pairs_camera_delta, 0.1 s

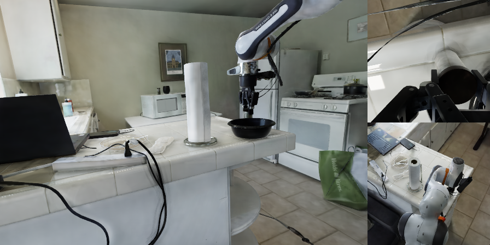R 297 -50 917, 7 98 19, 20 17 -96, 44. Camera 539, -7 -98 -19

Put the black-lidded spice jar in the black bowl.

position x=+0 y=-1 z=+1 rotation rx=+0.0 ry=-0.2 rz=-0.1 grip=-40
